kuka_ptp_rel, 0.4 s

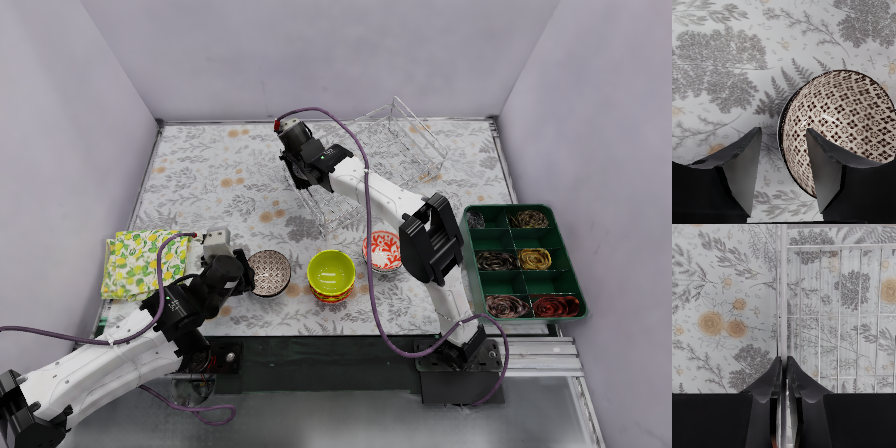R joints 44 124 111 -34 9 10, 420 68 145, 60 35 -72, 50 -86 0, 5. L joints -47 37 23 -34 -31 -44, 184 203 90, 77 -7 -63, 7 -98 19, 40. Camera -127 -29 888, 48 1 -88, -1 -100 -1

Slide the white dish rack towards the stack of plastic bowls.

R: PTP_REL {A1 0.12, A2 -0.29, A3 -0.48, A4 0.74, A5 0.43, A6 0.22}
R: GRIP(0.0)
L: PTP_REL {A1 0.14, A2 -0.07, A3 -0.03, A4 0.17, A5 0.16, A6 0.16}
L: GRIP(35.3)
